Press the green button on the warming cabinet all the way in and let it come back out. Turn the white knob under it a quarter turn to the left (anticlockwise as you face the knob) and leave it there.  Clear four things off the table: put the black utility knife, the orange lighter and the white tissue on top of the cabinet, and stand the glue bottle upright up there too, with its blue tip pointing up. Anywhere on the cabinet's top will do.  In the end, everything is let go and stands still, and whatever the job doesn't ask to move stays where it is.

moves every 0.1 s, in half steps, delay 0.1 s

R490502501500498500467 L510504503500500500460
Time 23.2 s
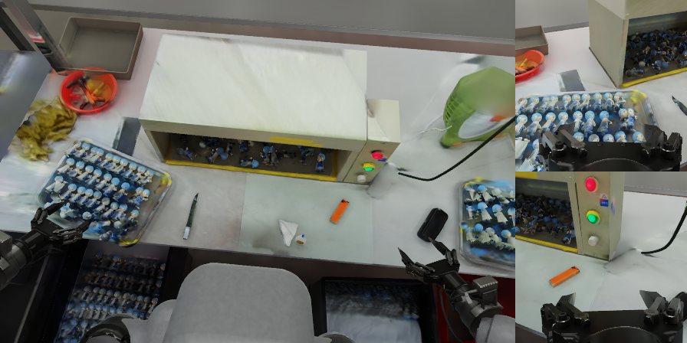C567 R604743300475559577595502530088e585710160 L386742323538558572588501453088e374706180

R480504500500496500467 L521510506500500500460
R474506501500496500476e503460490 L529512507500500500466e494466499
R476506499498494498493e507446491 L529512507498498500486e490452499
R473510497496492498500 L529518505496498502495
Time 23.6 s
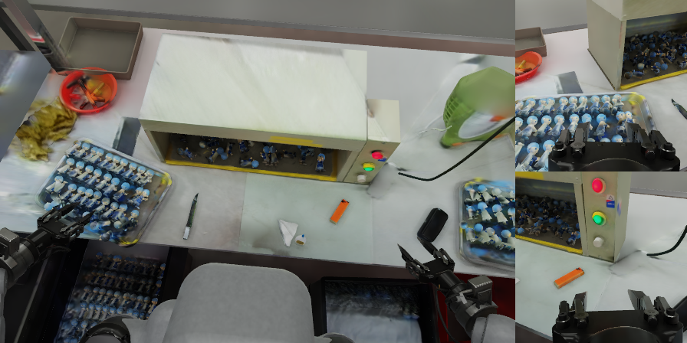C567 R600744300473559576595502532056e585707159 L389743325537557573589501454047e374704180

R476506501498492498500 L527516507
R474506501498492500500e510462501 L529516507498500500500e487466510
R474506501498490500500e512454501 L527514511496498500500e483456512
R476508499498492498500 L527518507
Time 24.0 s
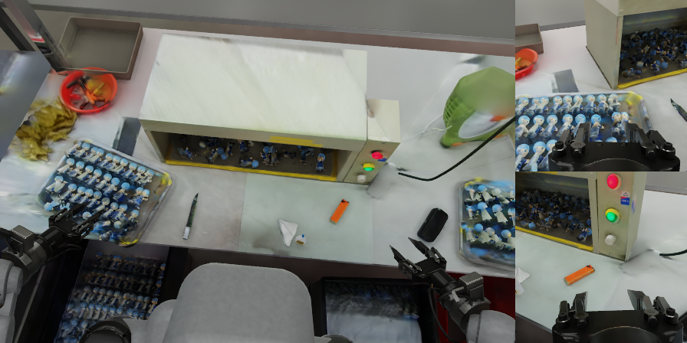C567 R595745300469561573593502537056e587701159 L394746326536558573589501455044e372698181

R476504501500492498500 L527514507496498500500
R474504501498490498500 L527516507e486468516
R474508501498488498500e517468508 L529514511498498502500e482460520
R476506501498490498500e515464508 L527520507494496503500
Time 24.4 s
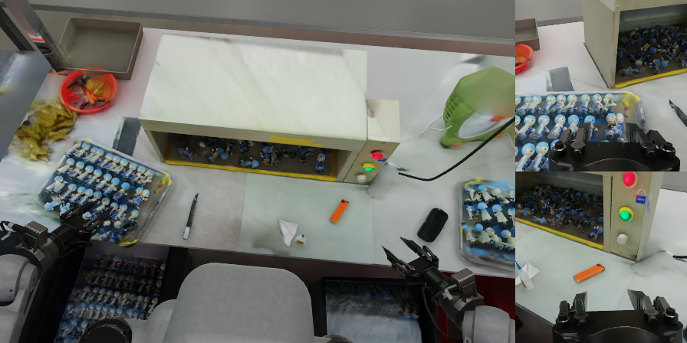C567 R590746300465561571590501543056e589697160 L399749328534560572590501457044e369693184

R478508499498490498500 L529514507
R476504501498490498500 L529514507496498500500e481476524
R474506501498490500500 L527514509496496502500e479472529
R474506501498488498500 L529516507494498503500
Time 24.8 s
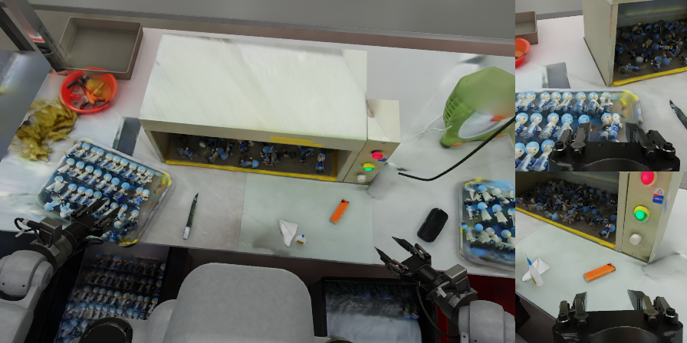C567 R585747300461563567587501550056e592693162 L404752330531562572592501460044e366689188

R474508499498488498500e515482512 L529514507494498503500
R474506501498488498500e513482511 L527514507494496503500
R476506501498490498500 L531514509494496501500e478488537
R476506501500490498500 L531514509494496501500e476484541
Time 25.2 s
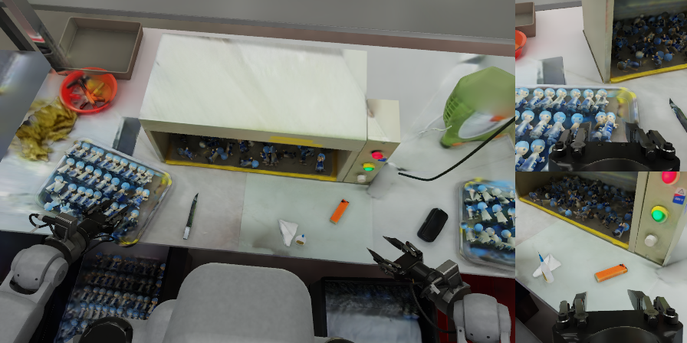C567 R580749301456564563583501556056e595691165 L409755332528566570593501463044e361688194

R474506499500488498500 L529514507494496503500
R474508499498488498500 L527512505494498503500
R474508501498488498500 L531512505494498503500
R474506501498488498500 L529512505492496503500
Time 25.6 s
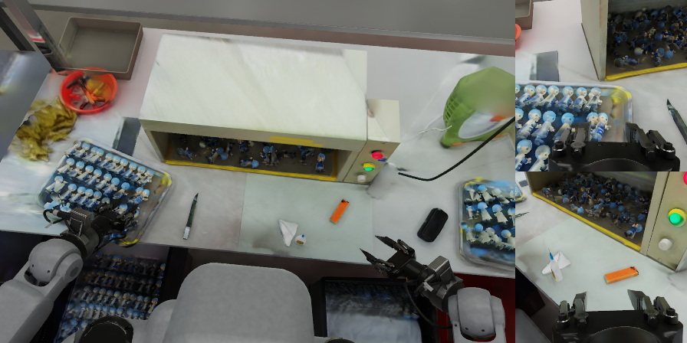C567 R576750301452565559578500563056e598690167 L414758333524569568594500466044e357687202

R474506499498488498500 L534510502490498503500
R476506499498490498500 L533508504492498503500e478494559
R476506499498490498500 L531506507492498503500e479494561
R474506499500488498500 L528512503490498503500
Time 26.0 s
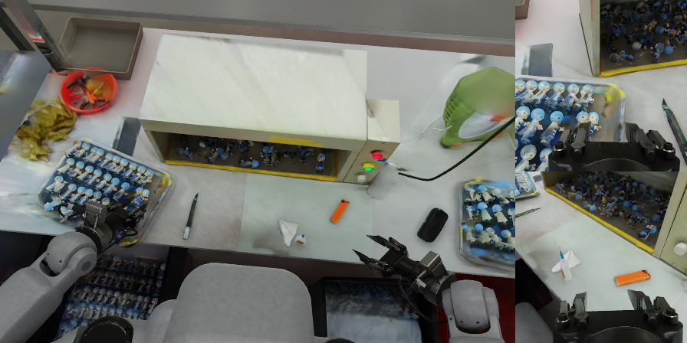C567 R571751301449566554573501568056e601689170 L419760334521574564595500469044e353687213

R474506499500488498500 L529510505492498503500
R474506499498490498500 L530506503491500505500
R474506499498490498500 L532504500489500505500
R476506499498490498500 L532500502490500503500
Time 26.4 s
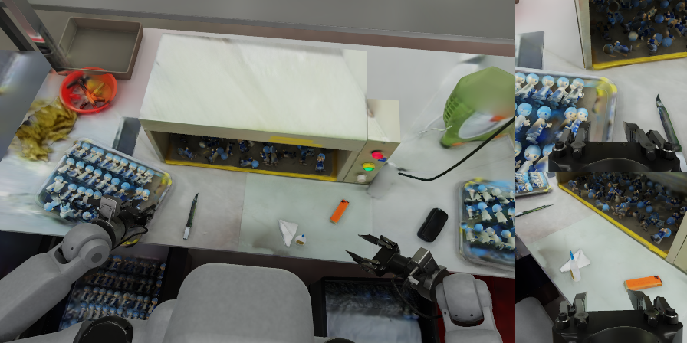C567 R566752301446567550568500574056e603689173 L425763334518580558596500471044e349688226

R476506499498490498500 L530502501490502503500
R476506499498490498500 L526502501491502505500
R476508499500490498500 L526500499489502505500
R476508499500490498500e512510517 L528498497487502506500
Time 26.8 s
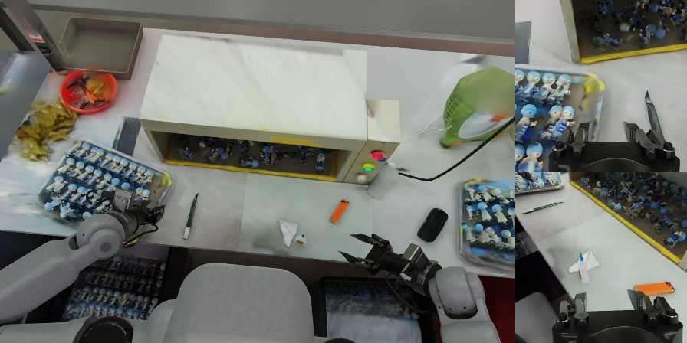C567 R561753301443568545563500578056e606689177 L431764333516585551596500470044e348688240

R474508499498490498500e512510517 L526496499489502505500
R474506501498492498500 L528498497489504505500
R474506501500492498500 L526498495487504506500
R478506500500492498500 L526496495487504506500
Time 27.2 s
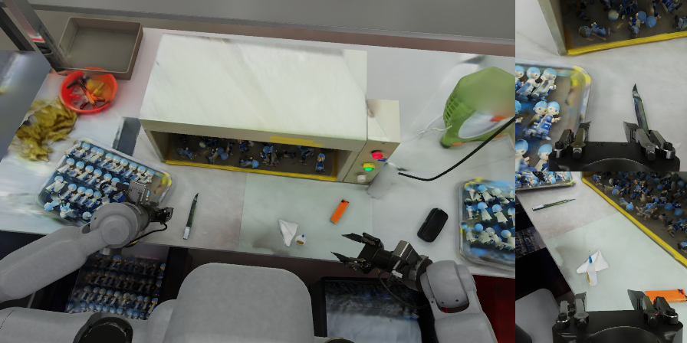C567 R556755301441570541557500582056e609690180 L437765330514590541595500469044e349689253

R480506500500492500500 L526496497489504505500
R482508502 L526498495489506505500
R482508502500496498500 L521498494489506505500
R488506499 L512496499492502503500
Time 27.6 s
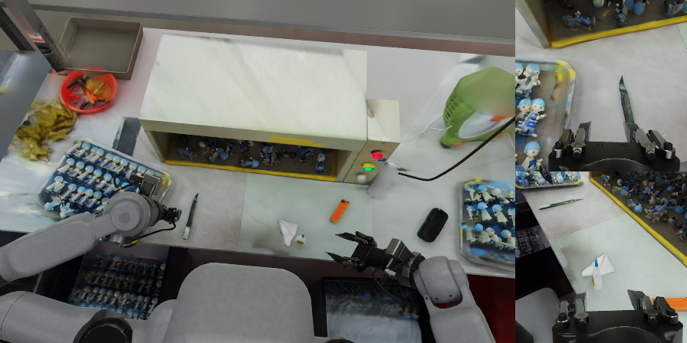C567 R552756301440570539554500584056e611690183 L442765328512594531594500466044e352687266

R492504501 L512496501494502503500e512476533
R496504500500498500500 L514498496493504505500e516470536
R494502499 L515500494491504505500
L506500499
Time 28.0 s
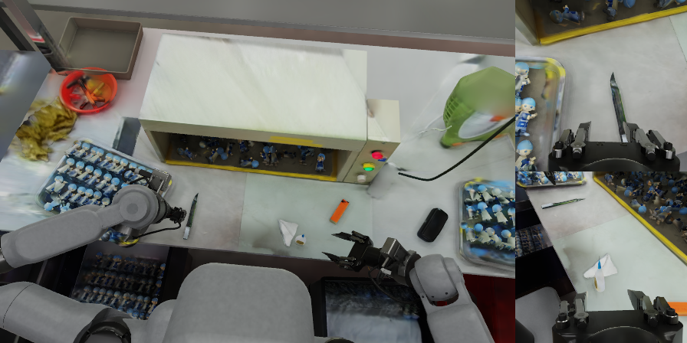C567 R550756301439570538552500585056e612690185 L445765326510596524593499463044e355684273

R496504500 L506500499496500502500
R492506501500498498500 L507502495494502503500
R490508501 L510502497494502503500e515466522
R490506501498496500500 L508504497496502502500e514460521
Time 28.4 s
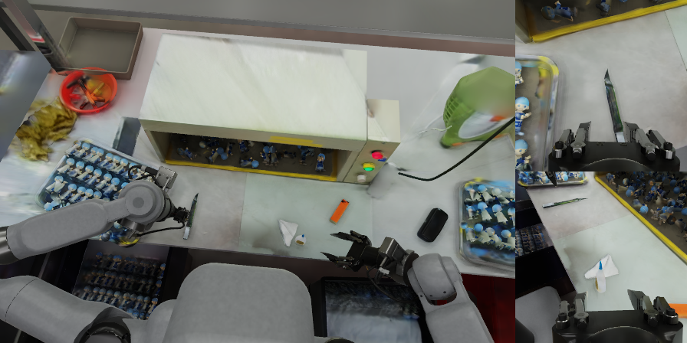C567 R549757302439570537552499586056e613690186 L447765326509597520593499462044e357682277

R490506499 L506502497496502502500
R494506501 L506502497496502502500
R494504501 L508502497496502502500
R494504501 L506502497e514468515
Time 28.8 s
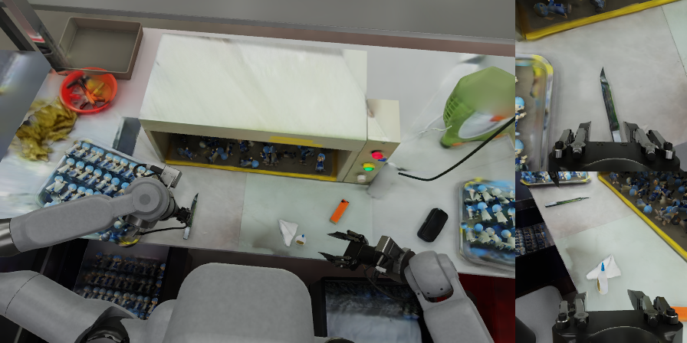C567 R547758302439570536550500586056e614690188 L449766325508598517592499461044e359677281

R494504501 L502504500e513464511
R494504501 L502504500
R492504501 L504506500
R492506501 L508508497
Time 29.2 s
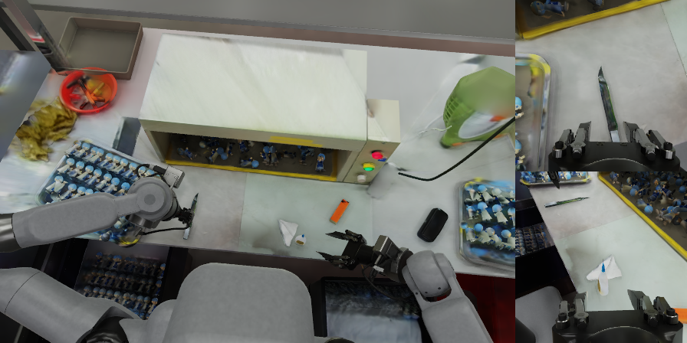C567 R546759302439570536550500586056e614690188 L450766325507598517592500461044e361672283

R492506501 L507510495e511480511
R492506501 L507510495e513474511
R494504499 L502504500
R496504498 L500504500
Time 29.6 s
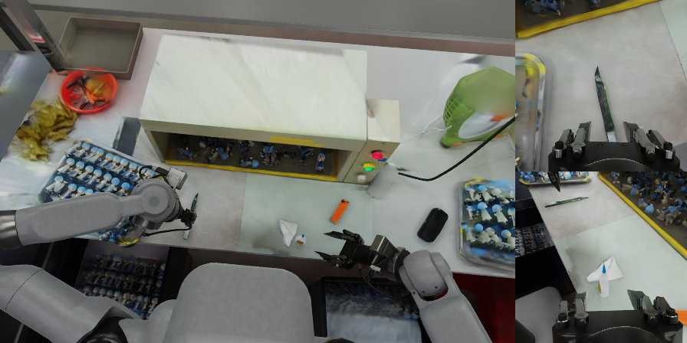C567 R545760303439570536550500586056e615689189 L451768324507598517592500460044e363669284

R496504500 L502504500
R496502500 L502504500e507486505
L502504498e507486505
hold
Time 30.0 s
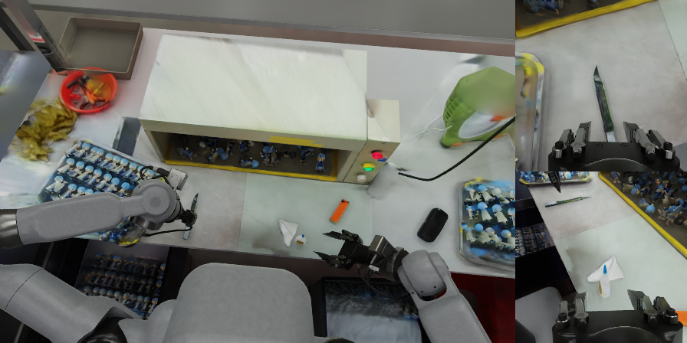C567 R545760303439570536550500586056e615689190 L451768324508598517592500460044e363668284

hold
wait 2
R492510503 L502508504
R487520508500498498500 L503518506498500500500
R483522506 L502524504
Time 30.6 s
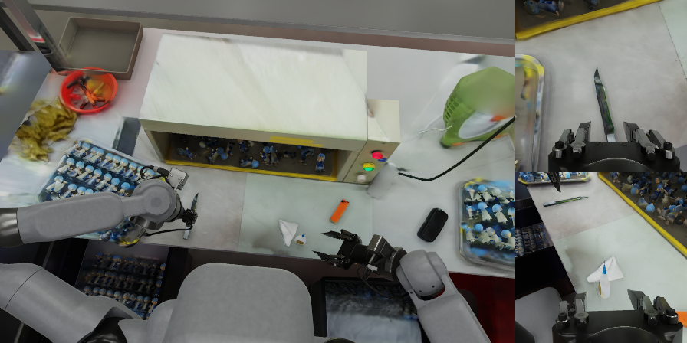C567 R544761303439571536550500586056e616689191 L452769325508598517592500460044e364667285

R485522508 L500522504e516486516
R485522506 L500518502e515480512
R490512503 L496510502
R492512503 L498506502
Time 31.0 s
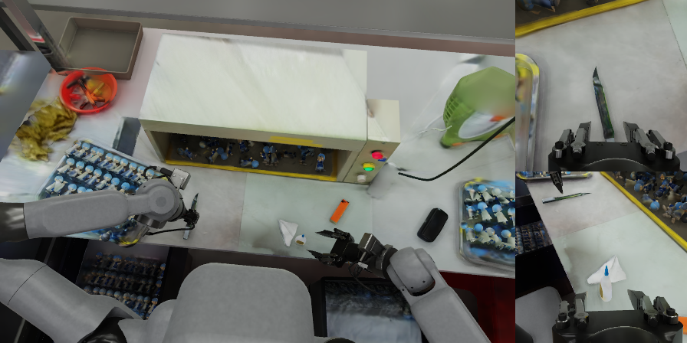C567 R541765305439571535550500587056e618689196 L452773325508598516592499460044e366666288

R491514507 L500504502500498500500
R489516505 L500506500e511484507
R491514507 L500508498e513480507
R494510505 L496504502
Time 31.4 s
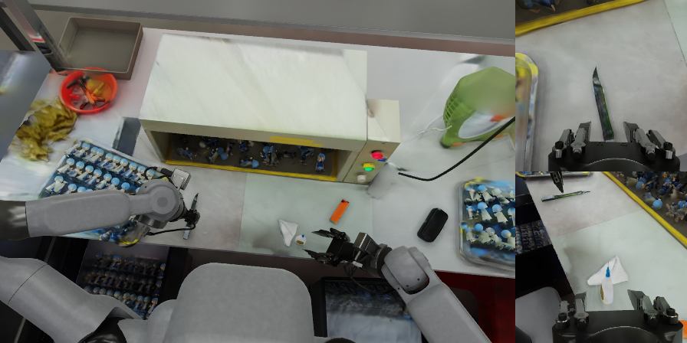C567 R538768306439571535550500587056e619689199 L452774326508598516592499461044e367664288

R494510505 L498506502
R494510505 L500508502
R494510505 L500512502e513486511
R494510505 L500512500e515484510
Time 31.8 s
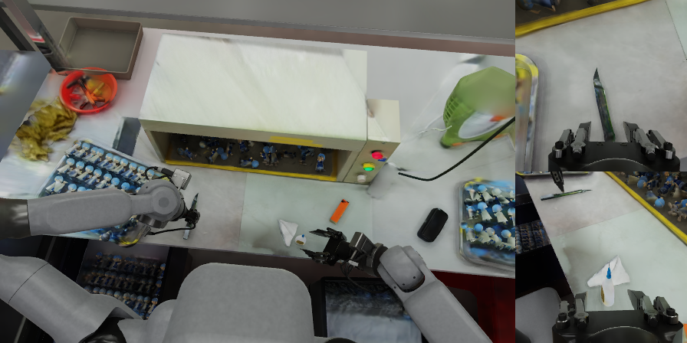C567 R537770306439571535549500587056e620689202 L453775326508598516592499461044e369663289

R496508504 L496508502
R496506502 L498506502
R496506504 L500506502
R496508504 L500510500e513488509
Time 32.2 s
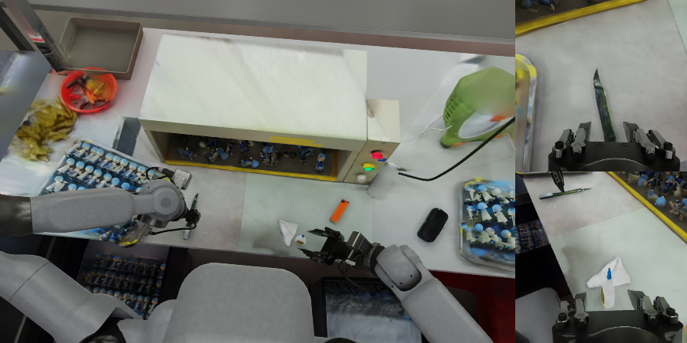C567 R536772307439571535550500587056e621688204 L452777327507598516592500461044e370661290

R496508504 L500510500e515484510
R498508504 L496506502
R496506504 L498506502498498502500
R498506502 L500506502
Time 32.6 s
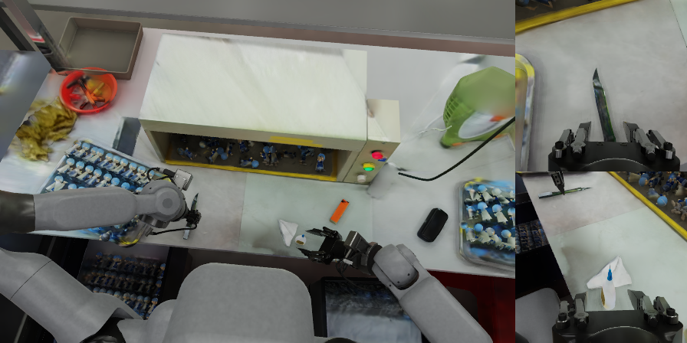C567 R535773308439571535549500587056e622688206 L453778327507598516592499461044e372659292

R498506502 L498508502
R496506504 L498508500
R496506504 L500508500
R496508504 L500508500e510486503
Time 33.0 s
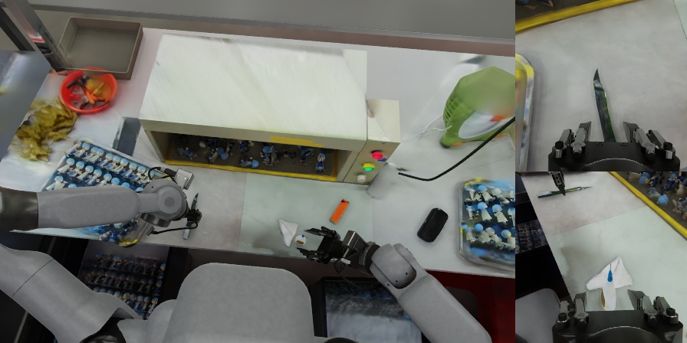C567 R534774308439571535549500587056e622688208 L453779327507599516592500462044e373659293

R500504502 L500506500e508486501
L496500500
hold
hold
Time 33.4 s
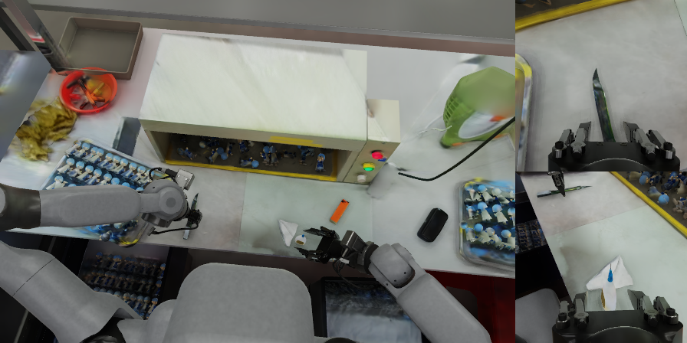C567 R533775308439571535550500587056e622688209 L453780327507599515592500462044e374658294

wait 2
R502500502502500500460 L498500500500500500460
R500500502502500500460 L500500500500500500460
R500502500500500500467 L500500500500500500468
R500502500500500500486 L500500500500500500484
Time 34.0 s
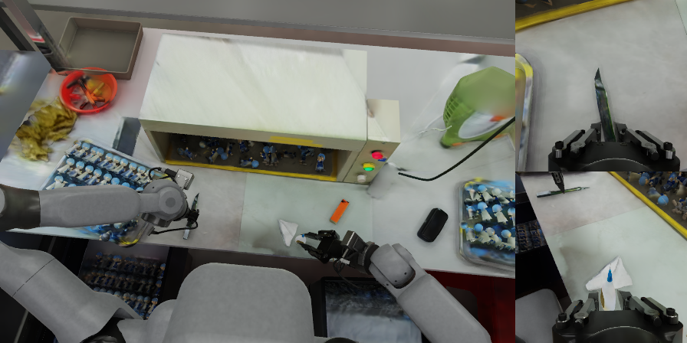C567 R533775309439571535550499587021e622688209 L453780327507599515592500462017e374658293

R500502500500500500495 L500500500500500500484
L500500500500500500484
hold
hold
R500488502 L500490500
